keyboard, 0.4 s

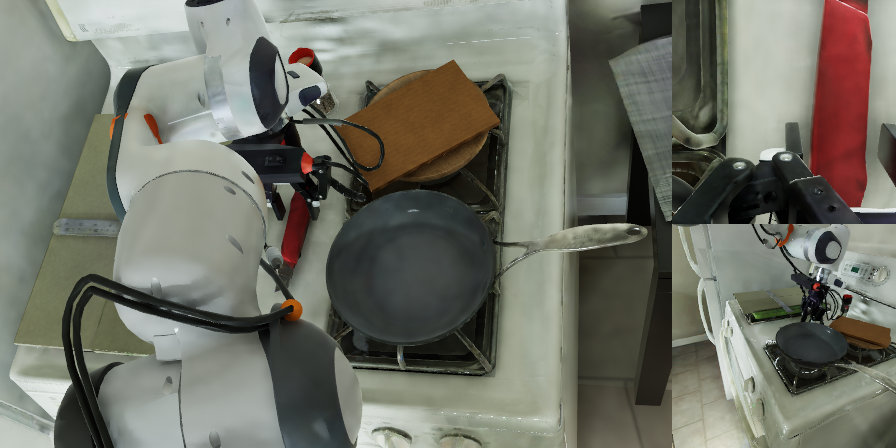R -313 879 543, -4 97 -26, -99 0 16, 48. Camera 901, -24 84 49, 96 28 0

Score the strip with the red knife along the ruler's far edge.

> a1 x4
